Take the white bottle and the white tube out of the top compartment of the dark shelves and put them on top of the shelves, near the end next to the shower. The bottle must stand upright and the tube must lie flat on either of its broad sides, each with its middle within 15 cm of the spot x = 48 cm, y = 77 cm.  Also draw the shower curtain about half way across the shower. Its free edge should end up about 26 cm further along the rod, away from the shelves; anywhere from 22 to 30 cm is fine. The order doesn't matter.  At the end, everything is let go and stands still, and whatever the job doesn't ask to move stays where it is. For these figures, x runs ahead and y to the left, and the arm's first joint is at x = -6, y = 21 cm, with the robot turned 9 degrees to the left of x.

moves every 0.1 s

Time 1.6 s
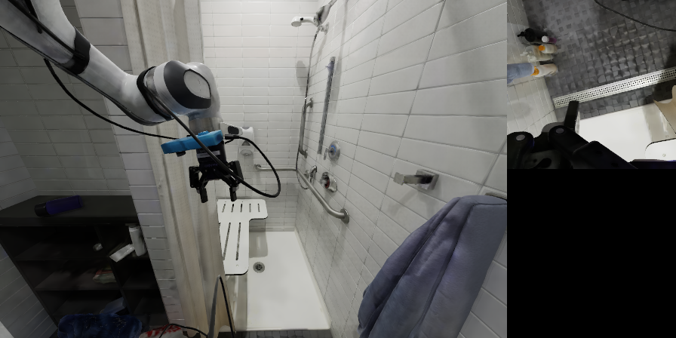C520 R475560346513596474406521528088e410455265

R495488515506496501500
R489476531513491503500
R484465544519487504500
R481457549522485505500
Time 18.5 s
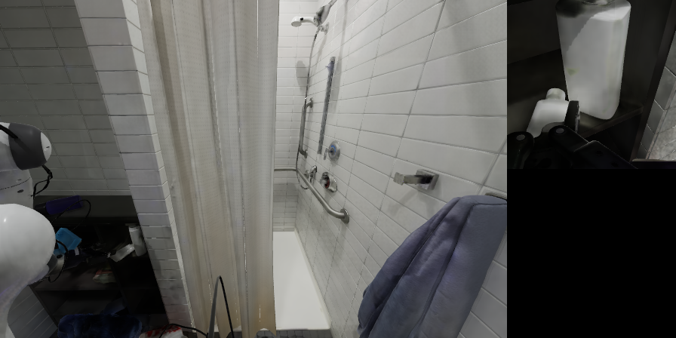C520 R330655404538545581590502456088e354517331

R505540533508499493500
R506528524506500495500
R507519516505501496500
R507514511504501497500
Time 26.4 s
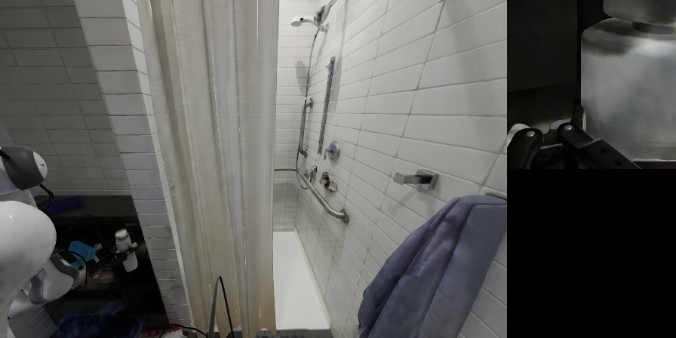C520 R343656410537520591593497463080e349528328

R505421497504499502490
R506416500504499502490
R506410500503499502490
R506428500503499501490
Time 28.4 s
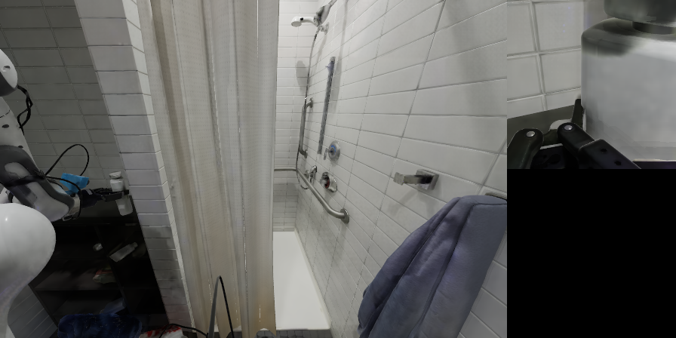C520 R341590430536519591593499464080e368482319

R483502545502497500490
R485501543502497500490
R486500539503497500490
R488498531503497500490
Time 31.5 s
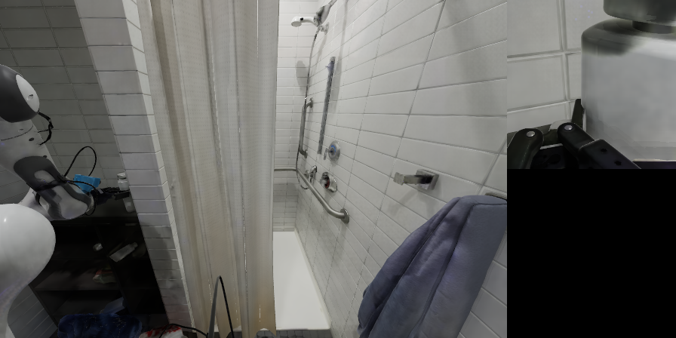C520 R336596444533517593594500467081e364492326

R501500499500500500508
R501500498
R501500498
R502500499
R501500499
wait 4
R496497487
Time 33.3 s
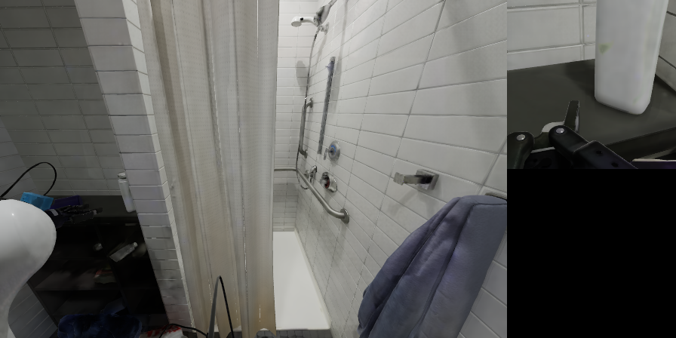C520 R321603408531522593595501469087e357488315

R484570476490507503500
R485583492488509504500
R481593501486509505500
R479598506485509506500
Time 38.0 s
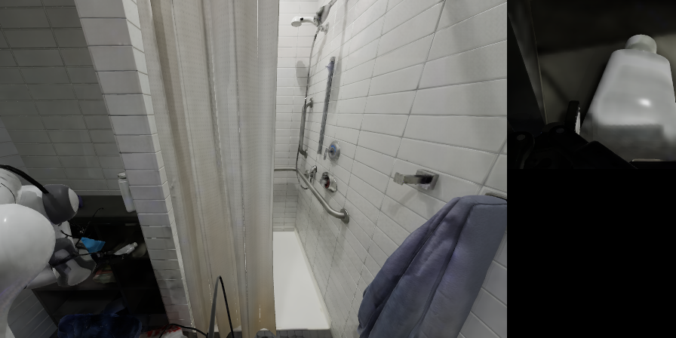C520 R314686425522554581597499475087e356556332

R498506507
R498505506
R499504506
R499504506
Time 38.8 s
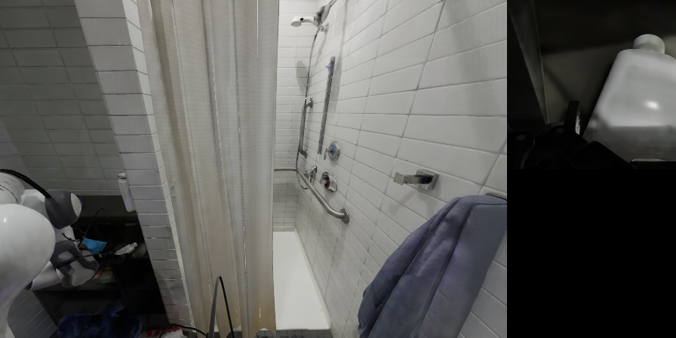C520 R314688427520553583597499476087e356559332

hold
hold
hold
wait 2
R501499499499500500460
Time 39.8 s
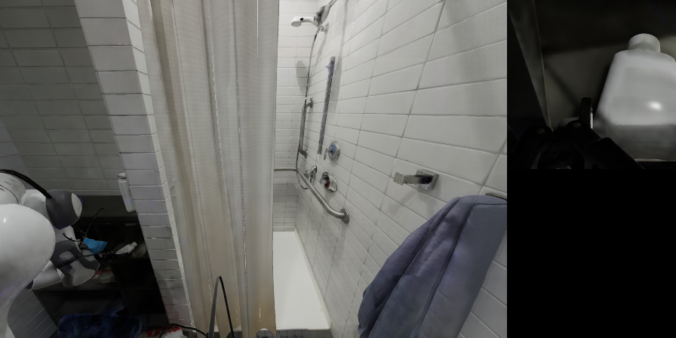C520 R314688427520553583597500477071e357559332

R501499499500500500460
R501499499500500500460
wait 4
R500483489
R498468479
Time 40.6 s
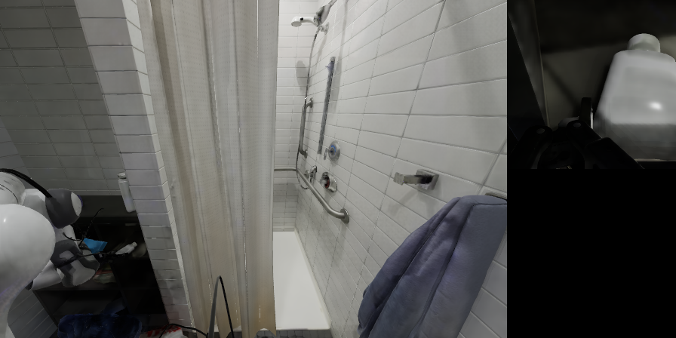C520 R314687426520553582597499477071e356557332

R496463466
R493460457
R494462451
R498469459503501500490
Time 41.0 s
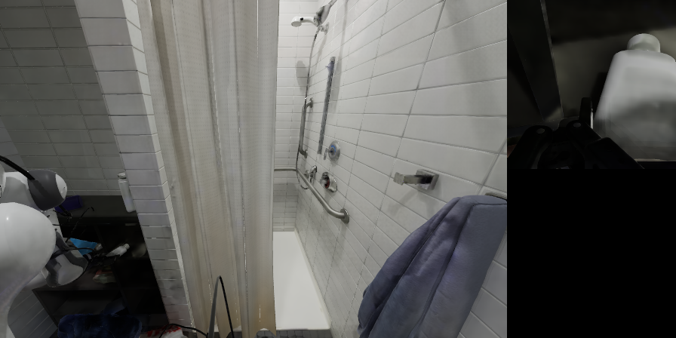C520 R311680415518556581598500478071e351544331

R499463454503502500490
R499456448504502500490
R497437455504502500490
R496421464504502500490
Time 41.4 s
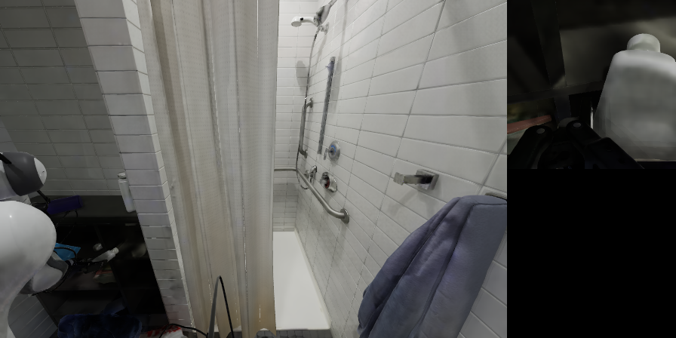C520 R309671402518556581598499479071e348531327

R499433480504503500490
R503426490504503500490
R505423496503504499490
R503415498503504499490
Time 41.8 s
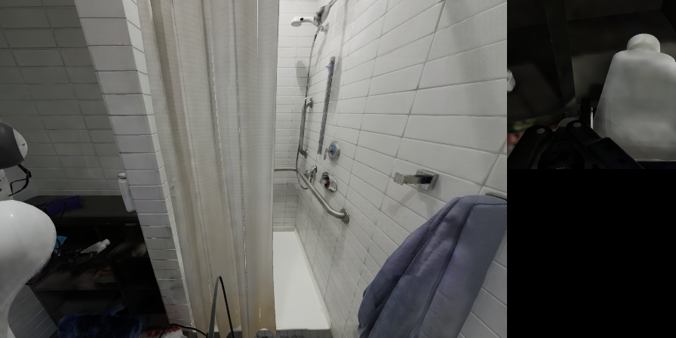C520 R307652398517555582598501479071e349513324

R500408498503503498490
R501429498502502498490
R502429498502502498490
R502428498501502498490
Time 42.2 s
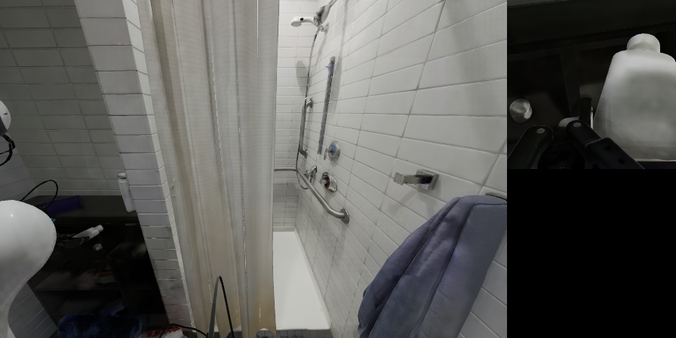C520 R306632398517554582598502479071e354497320

R498427513501503498490
R494424527501502498490
R492444540501502498490
R492466546
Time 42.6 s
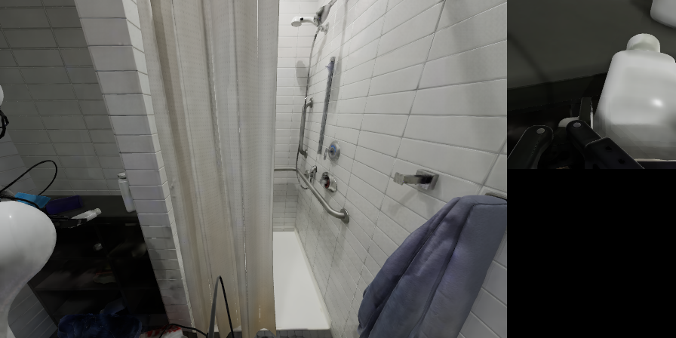C520 R305612405518552583598501478071e360488317

R489487549
R487499540
R484506543
R481510546
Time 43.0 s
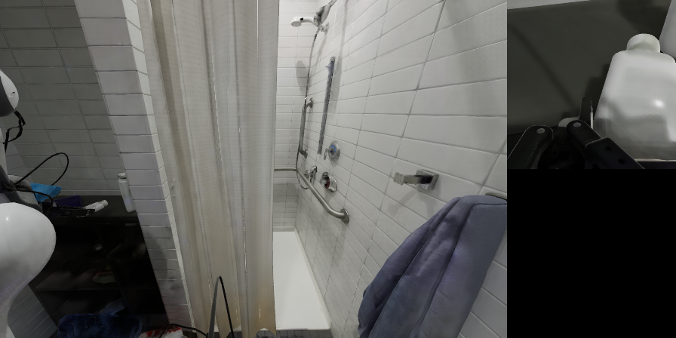C520 R305609416519553583598500478071e362489321

R479511552
R480510547
R481513546
R481514542
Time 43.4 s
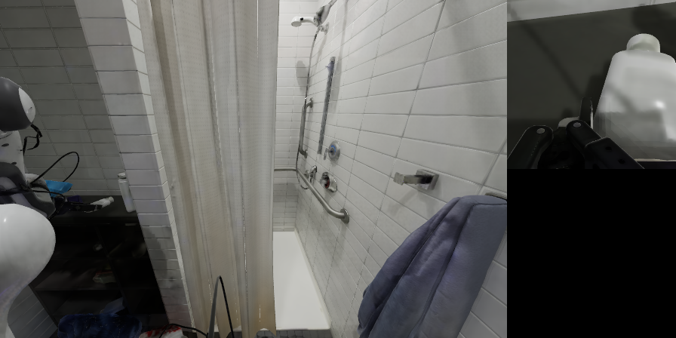C520 R302611427519553583598500478071e361496326

R482514539
R483514535
R484512531
R486513524
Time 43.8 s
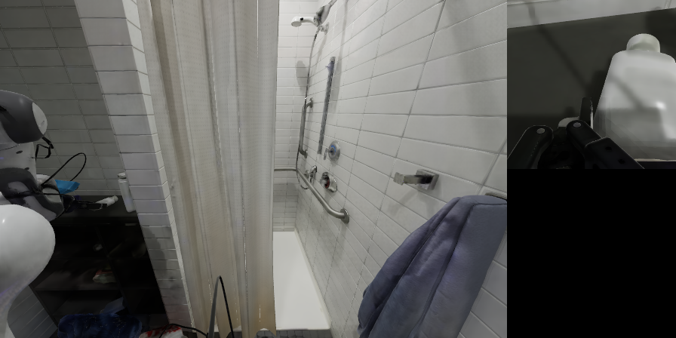C520 R301614435519553583597500478071e360502329

R487513517
R489514513
R490513511
R490513510
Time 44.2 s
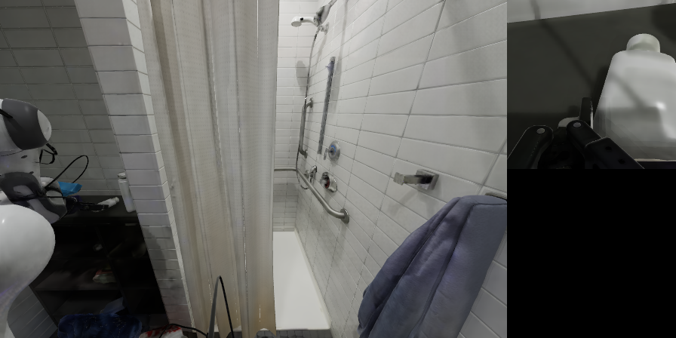C520 R300617436519553582597499478071e359506331

R490512510
R490510510
R491507510
R491504510
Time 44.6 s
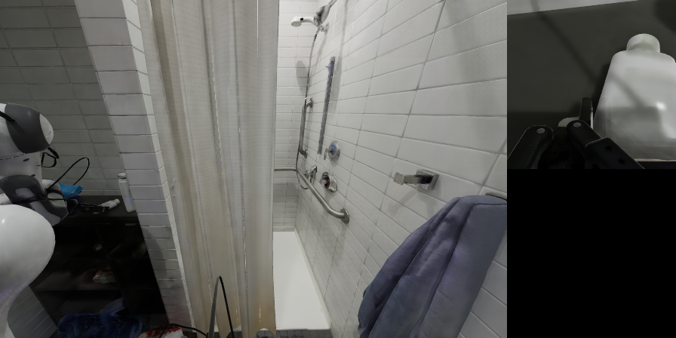C520 R300620437519554582597499477071e359508331

R491502509
R491501509
R491502509
R492502508
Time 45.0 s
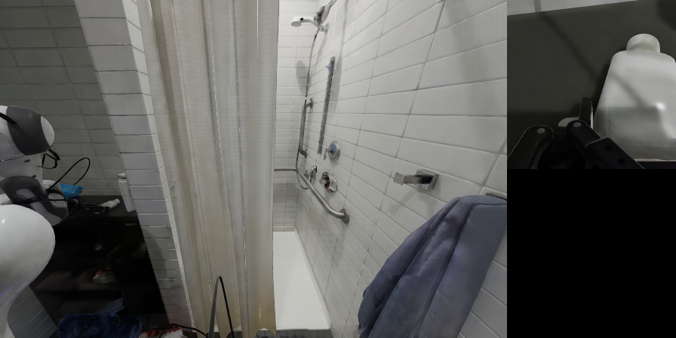C520 R299620438519554582597500477071e358509332

R493500506
R495500503
R497500501
hold
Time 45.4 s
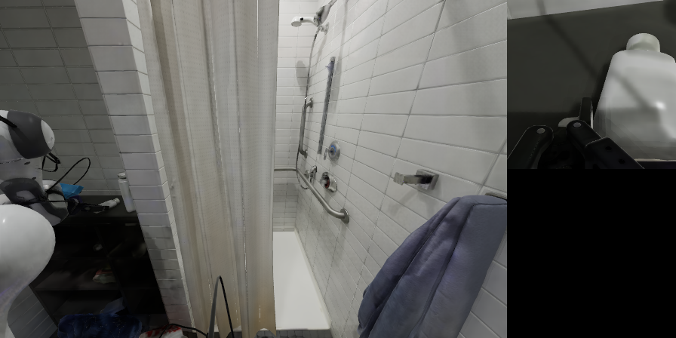C520 R298621439520553582597500477071e357511332

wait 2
R501500499
R501500499
R501500499
R501500499
R501500499
R501500499
R501500499
R501500499500500500517
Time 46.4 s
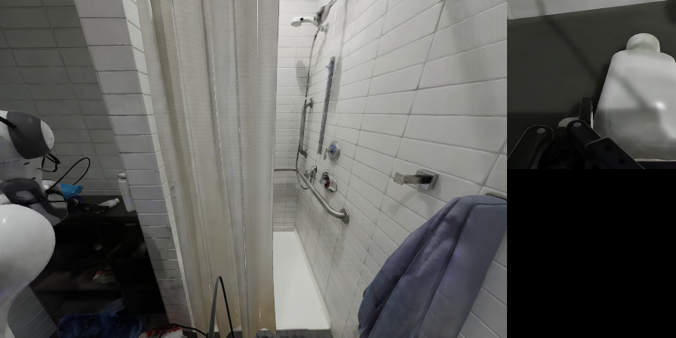C520 R297621439520553583597500477071e357511332

R501500499500500500517
R501500499500500500517
R501500499500500500512
R501500499
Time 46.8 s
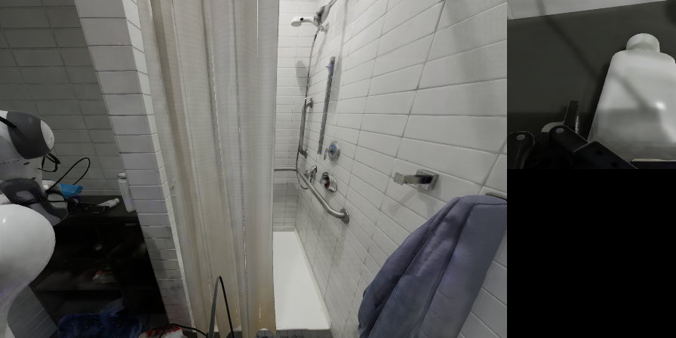C520 R297621439520553583597500477087e357511332

R501500499
R501499499
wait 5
R499480490
R497462481
R495444472
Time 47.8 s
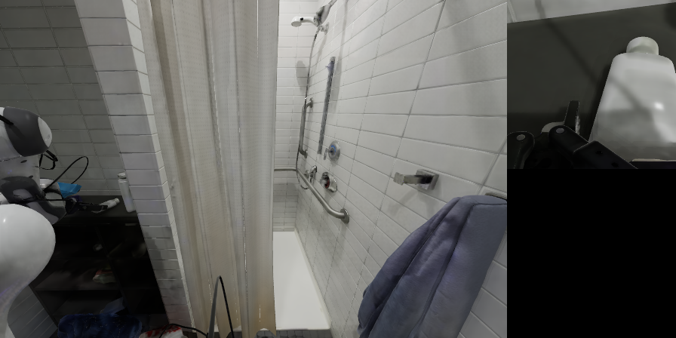C520 R296617438519553583597501478087e358508330

R495433465
R500447471
R506467479
R510486488499502498500
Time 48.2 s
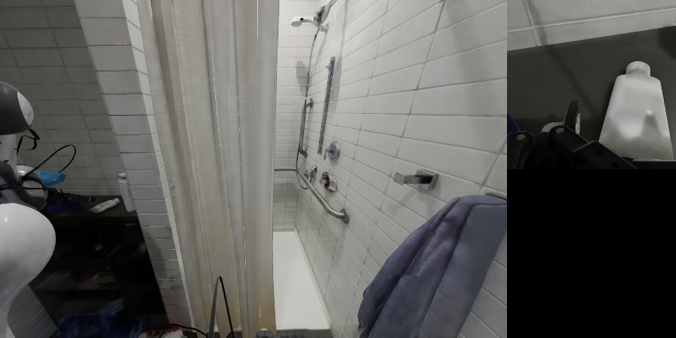C520 R293602431518553583598502478087e359496325

R510498494499502497500
R508500497
R505499498
R502498499
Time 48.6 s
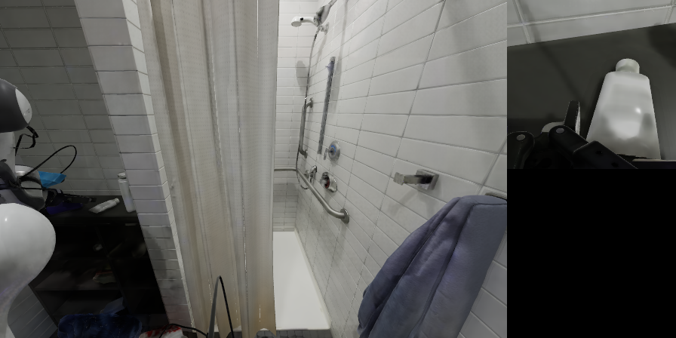C520 R295603430520553582597500477087e360495325

R501497499
R500497500
R500498500
hold
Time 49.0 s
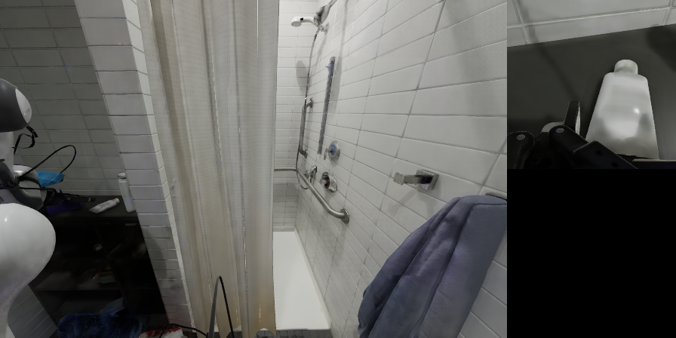C520 R295602430520553582597499476087e360495325

hold
hold
hold
hold
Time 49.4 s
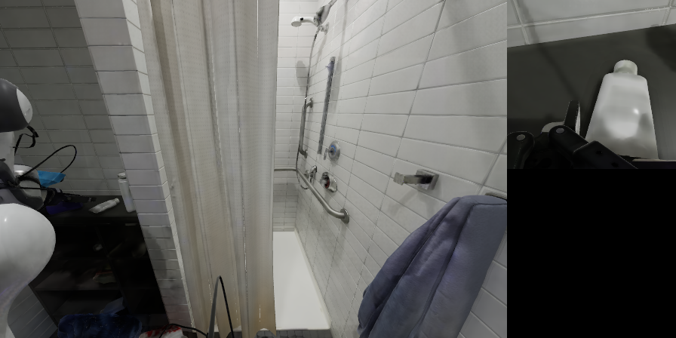C520 R296602430520553582597499476087e360495325

hold
hold
hold
hold
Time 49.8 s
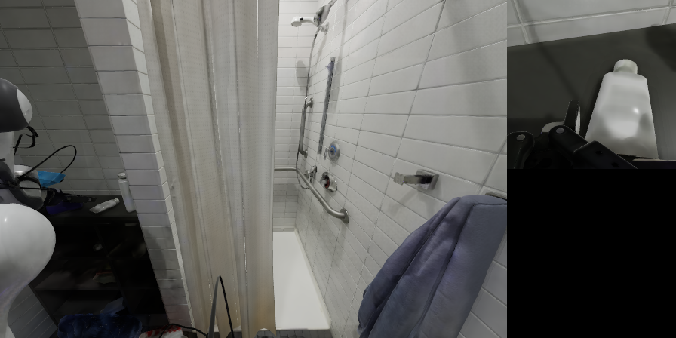C520 R296602429520553582597499476087e360495325

hold
hold
hold
hold
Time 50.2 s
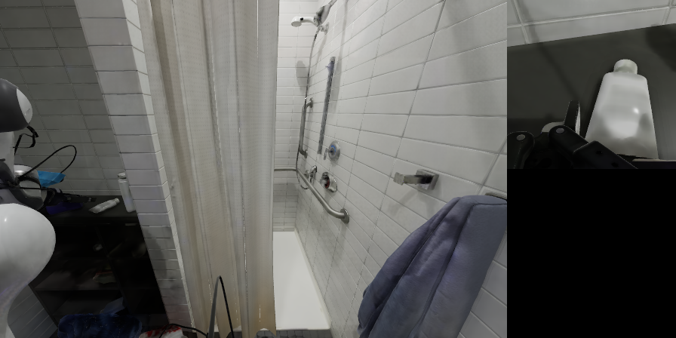C520 R296602429520553582597499476087e360495325

hold
hold
hold
hold
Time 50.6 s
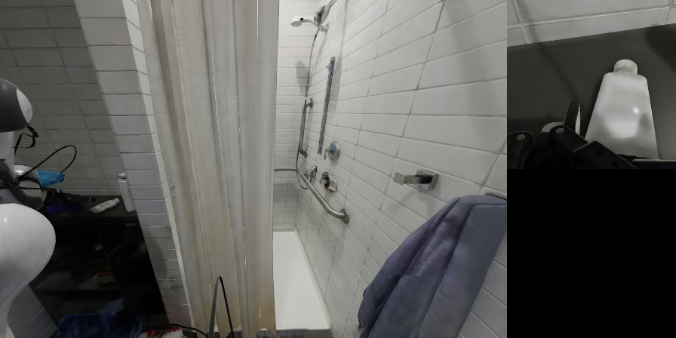C520 R296602429520553582597499476087e360495325

done
